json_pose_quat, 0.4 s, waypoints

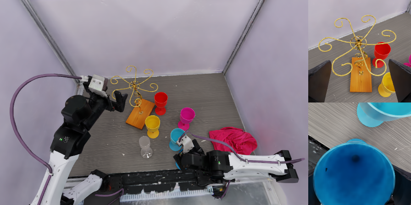R 86 -141 130, 53 32 -78, 55 -83 3, 89. L 292 164 459, 89 -44 -11, -44 -90 -1, 89. Camera -96 26 979, 53 -3 -85, -7 -100 -1
{"right": {"position": [0.086, -0.141, 0.130], "rotation": [0.082, -0.903, -0.277, -0.318], "gripper": 0.089}, "left": {"position": [0.292, 0.164, 0.459], "rotation": [0.149, 0.726, -0.170, 0.649], "gripper": 0.089}}

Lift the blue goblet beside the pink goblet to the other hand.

{"right": {"position": [0.087, -0.134, 0.130], "rotation": [0.095, -0.900, -0.282, -0.317], "gripper": 0.060}, "left": {"position": [0.292, 0.163, 0.459]}}
